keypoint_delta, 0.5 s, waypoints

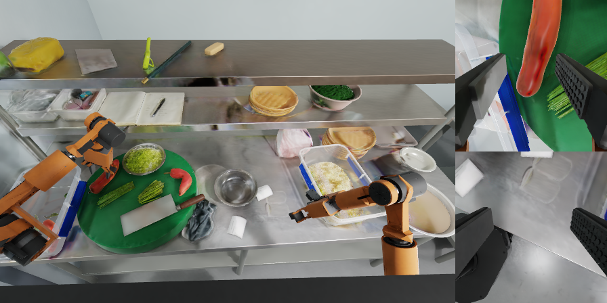R 260 675 337, -19 92 33, 87 0 49, 72. L -484 706 503, -37 92 11, 92 38 -12, 49. Base. Camera 853, 2 75 66, 100 -2 0

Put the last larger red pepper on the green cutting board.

L377494420549501514545529434
